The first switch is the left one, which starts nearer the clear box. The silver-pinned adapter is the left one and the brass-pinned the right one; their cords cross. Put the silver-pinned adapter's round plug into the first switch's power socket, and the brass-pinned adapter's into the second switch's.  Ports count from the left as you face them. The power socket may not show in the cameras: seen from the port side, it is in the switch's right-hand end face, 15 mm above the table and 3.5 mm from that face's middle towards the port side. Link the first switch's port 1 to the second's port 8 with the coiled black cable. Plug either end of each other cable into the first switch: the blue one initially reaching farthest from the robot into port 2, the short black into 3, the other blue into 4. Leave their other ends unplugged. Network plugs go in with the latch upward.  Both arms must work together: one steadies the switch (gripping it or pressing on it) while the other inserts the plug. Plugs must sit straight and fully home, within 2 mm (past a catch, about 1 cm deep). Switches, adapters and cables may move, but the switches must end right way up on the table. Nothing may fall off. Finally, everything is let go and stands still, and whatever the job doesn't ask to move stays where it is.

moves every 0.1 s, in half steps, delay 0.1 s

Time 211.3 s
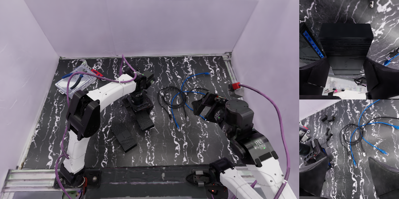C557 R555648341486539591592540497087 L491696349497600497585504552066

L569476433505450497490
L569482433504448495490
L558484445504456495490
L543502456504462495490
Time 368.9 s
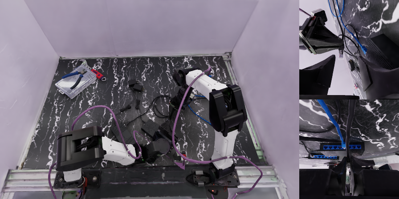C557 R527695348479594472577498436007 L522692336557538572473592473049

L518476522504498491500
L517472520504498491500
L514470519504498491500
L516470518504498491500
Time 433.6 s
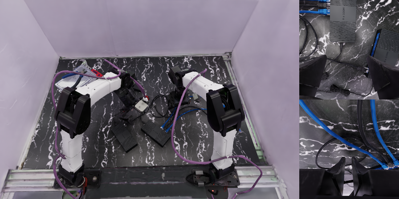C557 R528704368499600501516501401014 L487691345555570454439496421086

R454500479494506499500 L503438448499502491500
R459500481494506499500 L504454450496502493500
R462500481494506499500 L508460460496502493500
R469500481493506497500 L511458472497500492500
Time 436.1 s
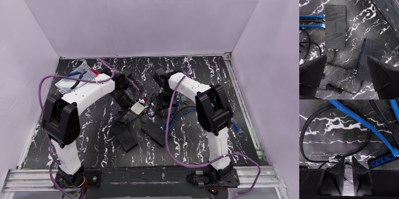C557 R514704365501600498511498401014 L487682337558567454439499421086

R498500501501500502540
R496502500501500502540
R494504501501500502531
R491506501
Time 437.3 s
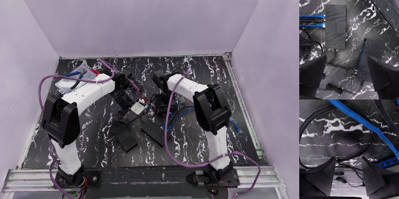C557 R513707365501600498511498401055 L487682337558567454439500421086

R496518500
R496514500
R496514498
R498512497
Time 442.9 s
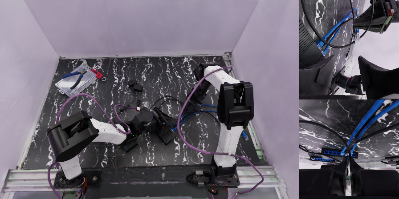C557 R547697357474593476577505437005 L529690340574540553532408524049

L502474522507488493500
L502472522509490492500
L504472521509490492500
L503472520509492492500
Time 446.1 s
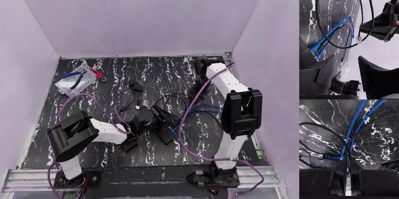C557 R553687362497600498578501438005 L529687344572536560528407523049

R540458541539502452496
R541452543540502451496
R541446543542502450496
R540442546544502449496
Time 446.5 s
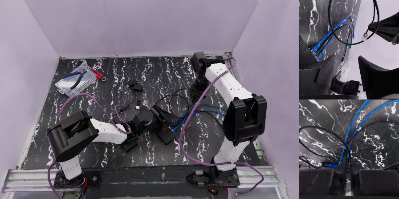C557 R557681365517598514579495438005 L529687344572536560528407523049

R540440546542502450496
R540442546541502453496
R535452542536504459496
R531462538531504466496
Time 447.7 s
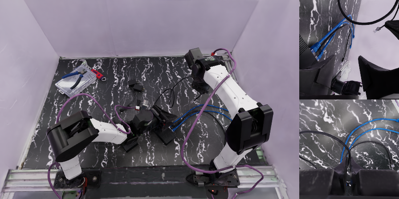C557 R564669371544582537576488437004 L529687344572537559528407523049

R502504511
R500506504
R498508501
R497508499
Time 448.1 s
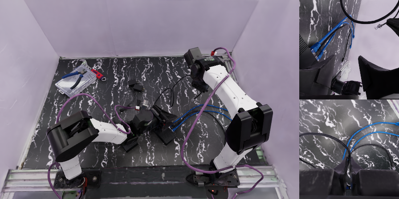C557 R565668373546579540576489436004 L529687344572537559528407523049

R497506499
hold
hold
hold
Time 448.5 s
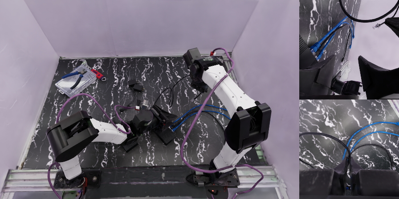C557 R564669373546580539576488436004 L529687344572536560528407523049

hold
R497506495494498506496
R493512493491498508496
R483528485479498515496
R476544477467496523496
R470560467455496530496
R466566457449496535496
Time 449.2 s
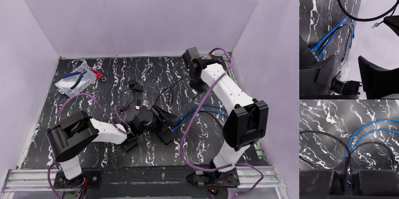C557 R562672373542584535577487437004 L529687344572536560528407523049

R465566451445496537496
R461564449443494538496 L503502501
R459562446443494541496 L505502504
R458560444443492541496 L509504506
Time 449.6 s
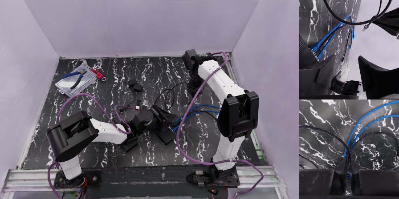C557 R557682370530594516579485440004 L529687344572536560528407523049

R461554444443494541496 L511506510
R463546448448494537496 L514506510
R468532452457494534496 L515506512
R471524454461496529496 L516506511
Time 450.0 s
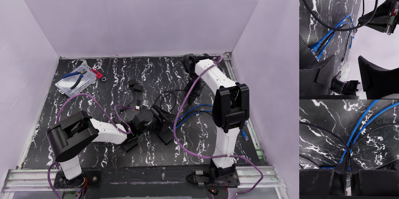C557 R553691367516599495582484445004 L529687344572536560528407523049

R475516457465496527496 L516508511
R478514462468498525496 L518508510
R483512461470498524496 L516508511
R486508462472498520496 L519508512
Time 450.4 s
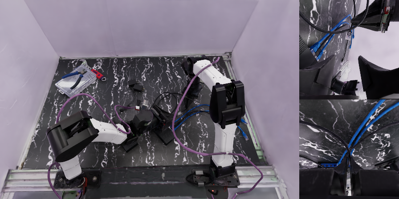C557 R550695364508598484584485448004 L529687344572536560528407523049

R489500467477498517496 L517508513
R487502468477500517496 L516508511
R489502467476500518496 L513508509
R489504467476500518496 L507504503
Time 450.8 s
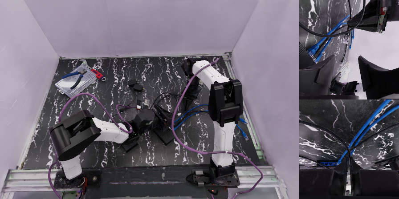C557 R549697363504598479585485450004 L530688345572537559528407524049

R493500469478500514496 L506498501
R494494471481500512497 L503496501
R495490473486500511497 L503496501
R496488474486500511496
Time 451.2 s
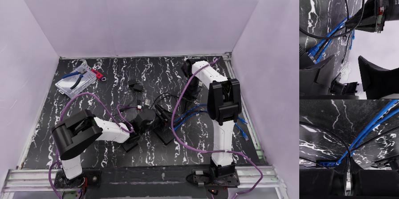C557 R548699362502597475586485450004 L531688345572537559528407524049

R496490474485500510497
R497490473486502508497
R497490476488502507497
R498494482492502505497
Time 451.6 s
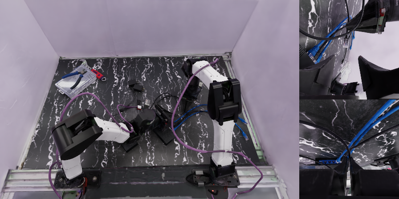C557 R548698361500596472586486451004 L531689345572537559528407524049

R499496487493500504497
R499500491
R501500494
hold
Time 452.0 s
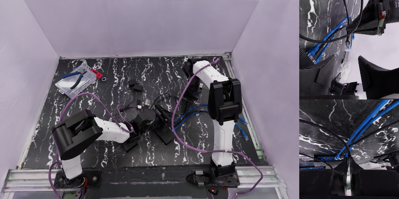C557 R547697359498595469586486451004 L531688345572536559528407523049

hold
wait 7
L504502502501500502500
L508502505502500503500
L514506510
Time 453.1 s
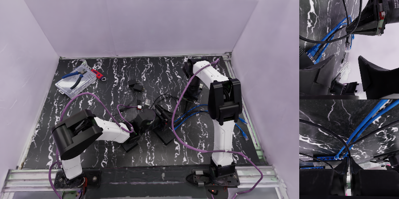C557 R548697359498595469586486451004 L531688346572536559528407523049

L516510514501500506500
L513514513503500508500
L509516511501500509500
L507520507501500509500
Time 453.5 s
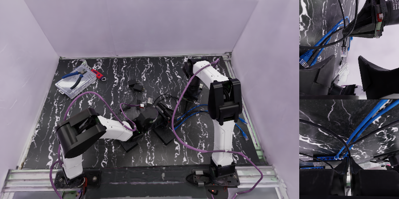C557 R548697359498595469586486451004 L535688348572535560527406523049

L506522510501500509500
L505522508499500510500
L503520508501500509500
L503516505501500509500
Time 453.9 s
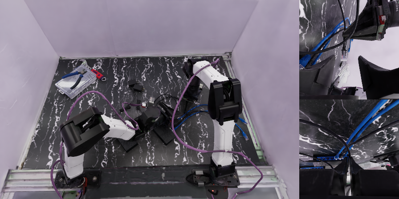C557 R548697359498595469586486451004 L537689349572535560527406523049

L499516503501500509500
L498516501501500509500
L496516500501500509500
L496516500501500509500
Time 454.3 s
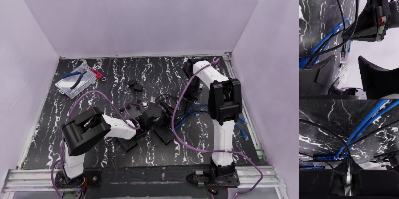C557 R548697359497595469586486451004 L537689350572535560527406522049

L494516501501500509500
L494516501501500509500
L494512499500500507500
L497510499
L497506499
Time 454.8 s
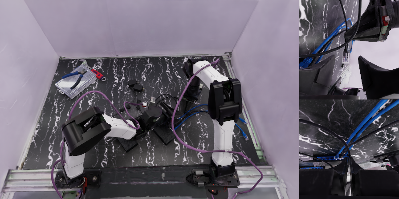C557 R548697359497595469586486451004 L537690349572537559530407522049

hold
hold
hold
L500498500500500500460
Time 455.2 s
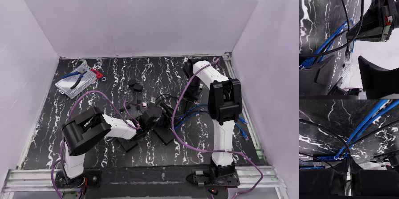C557 R548697359497595469586486451004 L537691349571538559531408522049

L500498500500500500460
L500498500500500500463
L500498500500500500489
L500498500500500500490
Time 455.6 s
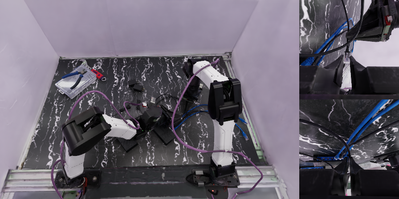C557 R547697359497595469586486451004 L537691349571538559531408522011

L500498500500500500490
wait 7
R500500500500500500521
R500500500500500500521
R500500500500500500518
L500496500
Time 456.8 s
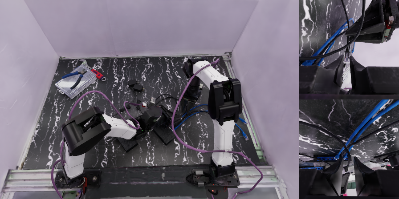C557 R547697359497595469586486451023 L537692349571539559532408523011

L501494502
L501494502
L503494501
R496502493496508505500 L503494501515508509490
R492502486493514511500 L501494502530514521490
R488502481492520517500 L501494502553526540490
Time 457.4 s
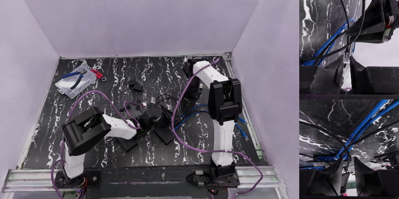C557 R548698359497595468586486451024 L537692349571539559534408520011

R484500482491524520500 L502494499570534555490
R477494486495526522500 L500494500581540565490
R471488492496528524500 L497492502587542571490
R468482494496528524500 L495488503591542573490
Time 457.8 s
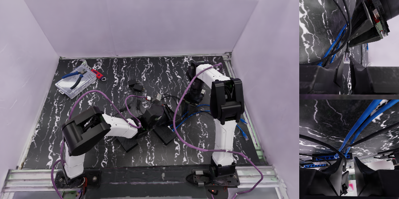C557 R547700355487591461581488443024 L537693349571539559555418487011

R467478497497528525500 L493486504593542574490
R468478499496528524500 L493480507592542572490
R468476499496528524500 L491478508591540570490
R473476503500522519500 L490474511572530554490
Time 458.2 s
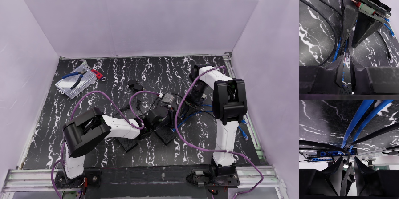C557 R544700353474588460575492434024 L538694348572539558570454445011

R472474501498522520500 L490474511562524546490
R472472501498522520500 L491472513555522539490
R476474503499520517500 L495470510543516527490
R482478504501514513500 L496470512529510517490
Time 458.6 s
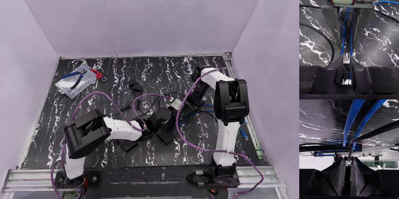C557 R542699352464584460569495427024 L537695348571540558566489426011

R485480507503510508500 L496470509516502507490
R489482505504506507500 L498470508510500501490
R490482504503506505500 L500470507506498499490
R490482504503504505500 L500470507505498497490
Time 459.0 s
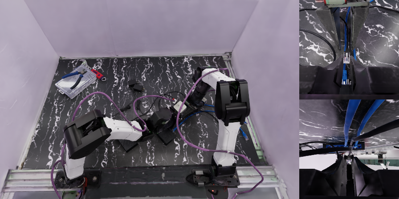C557 R541698352460583461566496425024 L537695349571540558563499423011

R493484504503504505500 L500470504504498495490
R495490503 L502476503504498495490
R498496501 L501488502
hold
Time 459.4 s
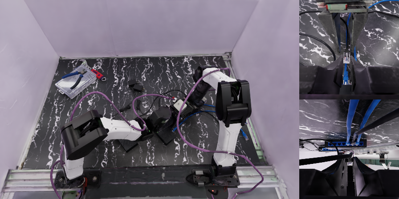C557 R540696353457582463565499424024 L537691349571538559564500423011

L500504500
L502506499
L502506499
L502506499
L500506500
L500504500
L500504500
L500504500
L500504500
L500506500
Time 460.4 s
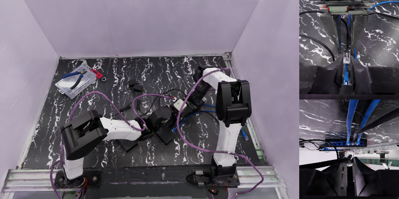C557 R540696353457582463564499423024 L537690350571537560564500423011

L499506498
L499506498
L499508498
L499508498
L499508498
L499508498
R507502503 L499508498
R512502504 L499508498
R512502504 L499508498
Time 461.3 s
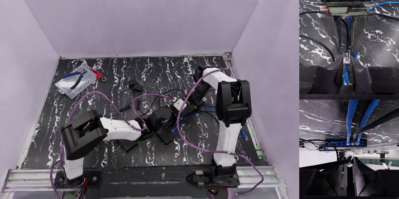C557 R540696353457582463564499423024 L537690350571537560564500423011

R508502502 L497506499
L497508499
L499508498
L499506498
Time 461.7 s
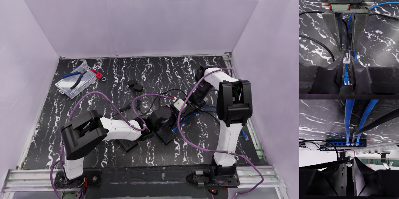C557 R541696353456582463563499423024 L537690350571537560564500423011

L499506498
L497506499
L497506499
L499506498
L499504498
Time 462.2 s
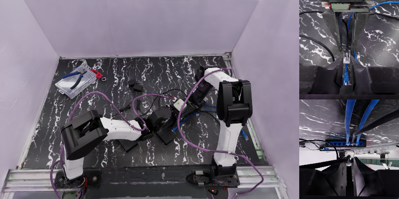C557 R541696353456582463564500423024 L537690350571537560564500423011

L499504498
hold
hold
R500502500497500499476
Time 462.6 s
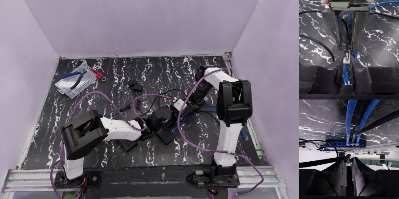C557 R541696353457583464564500423024 L537691350571537560564500423011

R499502498497500499476
R500502500499500498485
R500500500500500500495
R500500500500500500495
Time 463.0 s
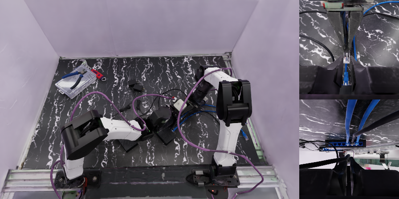C557 R542696353457582463564499423006 L537691350571537560564500423011

R502500499500500500495
R500500500
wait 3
R500502500500500500514
R500502500500500500509
R496502498500500500507
R493504493
R494504494
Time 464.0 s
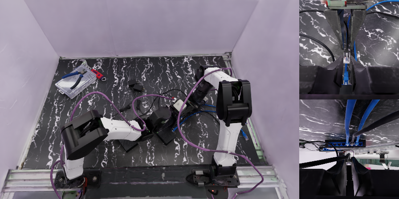C557 R542696353457582463564499423014 L537691350571537560564501423011

R494504494
R494504494
R494504494
R494504494
R494504494
R493504497
R493500500
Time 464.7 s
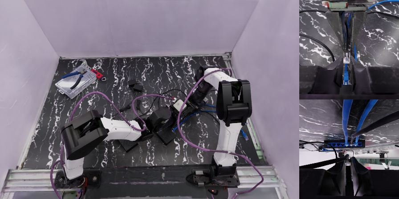C557 R542696352457582462564498423014 L537691350571537560564501423011

R495498503
R497498502
R499496503
R499496503
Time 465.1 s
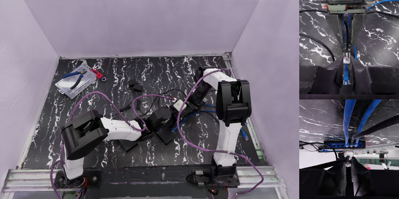C557 R541697352458582462565498424014 L537691349571538560564501423011

R498494501 L501496502
R498494501 L501496502
R498494501 L501496502
R498494501 L503496501
R500494500 L503496501
R500494500 L503496501
R500496500 L501496502
L501496502
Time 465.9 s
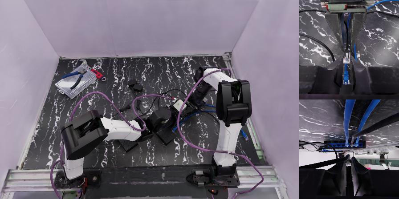C557 R541697352457582463564499423014 L537691349571538560564501423011

hold
L503496501
L503496501
L503496501
L503496501
R499504498
R499508498
R499508498
R500506500
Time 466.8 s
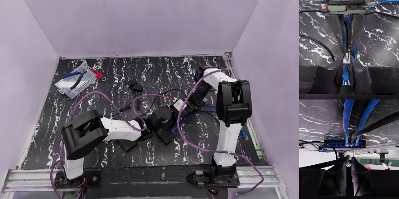C557 R541697352457582463564499423014 L537691350571537560564501423011

R499506503
R499504503
R499504503
R499504503
R499504503
R498504501
hold
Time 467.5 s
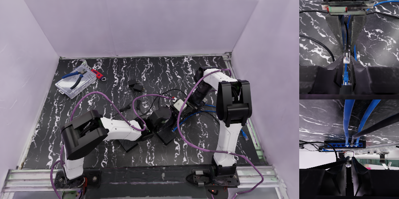C557 R541697352457582463564499423014 L537691350571537560564500423011

hold
hold
R499502498499500498486
R499502498499500498486
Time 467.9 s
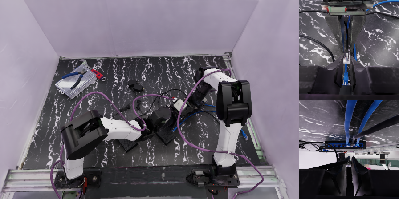C557 R541697353457582463564499423011 L537691350571537560564500423011

R499502498499500498492
R501502497499500498495
R501502497499500498495
R501502497499500498495
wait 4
L500498500499500498540
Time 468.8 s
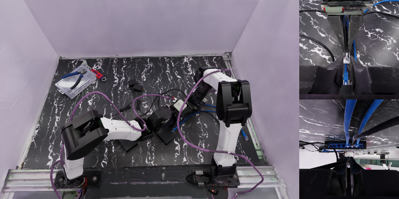C557 R541697352457582463564499423006 L537691349571538559564501423011

L500498500499500498540
L500498500499500498540
L502498499499500498540
R504500502 L502498499499500498535
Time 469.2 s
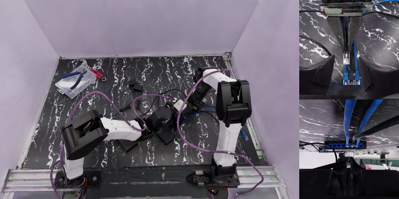C557 R540697352457582463564499423006 L537691349571538559564501423057

R504500502 L502498499499500498523
hold
hold
hold
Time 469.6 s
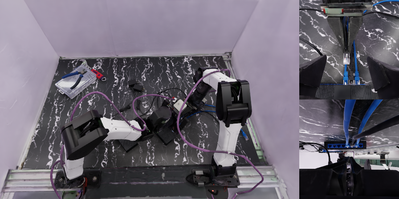C557 R540697352457582463564498423006 L537691349571538559564500423086

hold
L494494494
L488490489
L472482478501504502500
L457474468502506503500
L443474465501516506500
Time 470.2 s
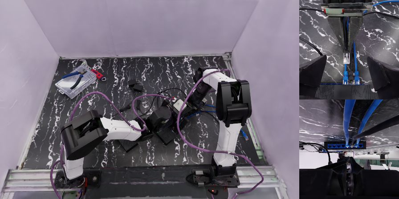C557 R540698352458583463564498423006 L536691349571537559564500423086

L439480467502526511500
L443500472501540516500
R500498500 L438522480500550523500
R497496495506500494495 L437534485499556529500
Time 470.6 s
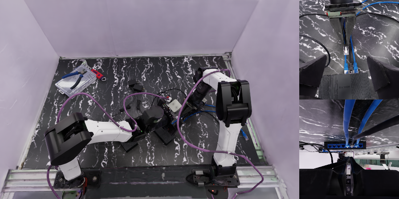C557 R540698352458583463564498423006 L531684345577536552556500417086

R494496490510500489495 L439538477499560529500
R490494480519500478495 L442534468499564529500
R483490473529500470495 L444526464500566526500
R479488471536500463495 L445520466499568524500
